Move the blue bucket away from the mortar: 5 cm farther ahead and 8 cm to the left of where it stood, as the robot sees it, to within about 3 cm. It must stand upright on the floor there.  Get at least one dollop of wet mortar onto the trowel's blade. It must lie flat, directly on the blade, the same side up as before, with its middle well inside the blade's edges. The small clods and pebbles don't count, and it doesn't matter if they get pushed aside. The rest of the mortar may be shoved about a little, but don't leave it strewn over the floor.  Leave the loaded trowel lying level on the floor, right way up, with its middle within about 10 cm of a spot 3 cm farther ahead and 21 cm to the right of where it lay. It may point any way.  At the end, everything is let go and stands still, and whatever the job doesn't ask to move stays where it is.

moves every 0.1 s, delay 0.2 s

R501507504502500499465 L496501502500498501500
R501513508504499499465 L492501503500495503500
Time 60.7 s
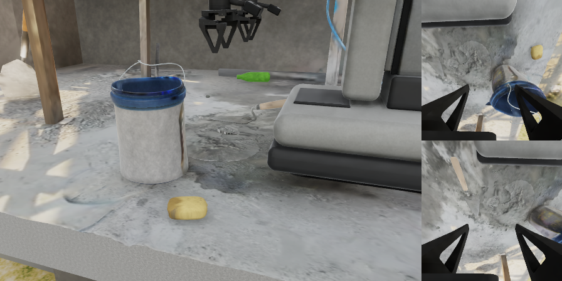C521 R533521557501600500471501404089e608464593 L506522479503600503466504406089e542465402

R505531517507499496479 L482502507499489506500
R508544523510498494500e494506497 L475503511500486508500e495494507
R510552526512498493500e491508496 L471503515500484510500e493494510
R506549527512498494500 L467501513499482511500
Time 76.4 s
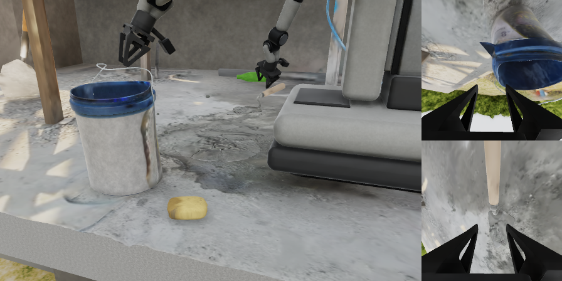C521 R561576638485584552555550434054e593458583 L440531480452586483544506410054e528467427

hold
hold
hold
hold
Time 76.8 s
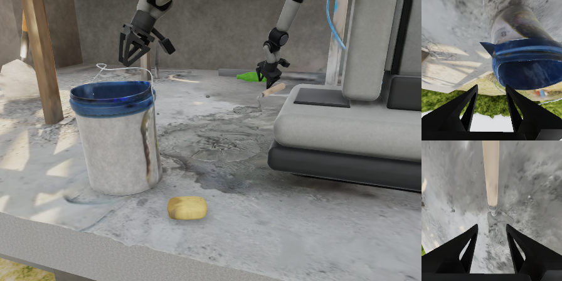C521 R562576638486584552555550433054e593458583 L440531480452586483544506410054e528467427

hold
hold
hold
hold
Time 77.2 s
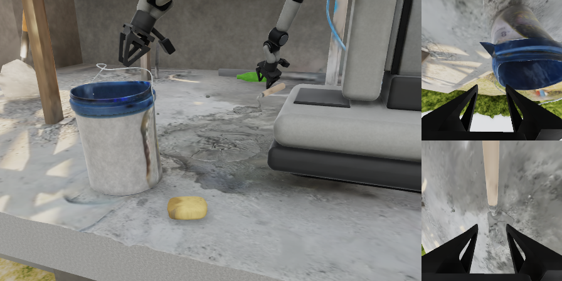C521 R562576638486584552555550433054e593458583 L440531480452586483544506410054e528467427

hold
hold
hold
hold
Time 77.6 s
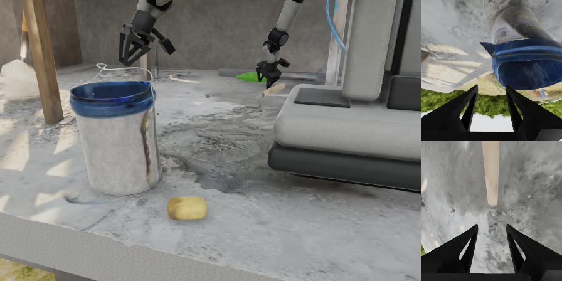C521 R562576638486584552555550433054e593458583 L440531480452586483544506410054e528467427

hold
hold
hold
hold
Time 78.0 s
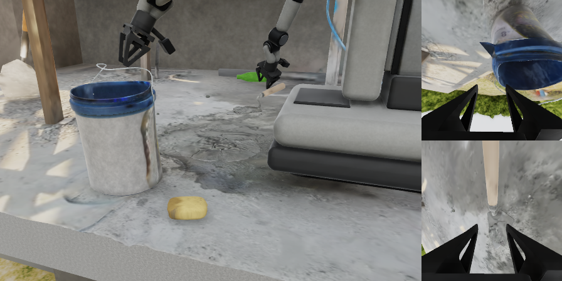C521 R562576638486584552555550433054e593458583 L440531480452586483544506410054e528467427

done
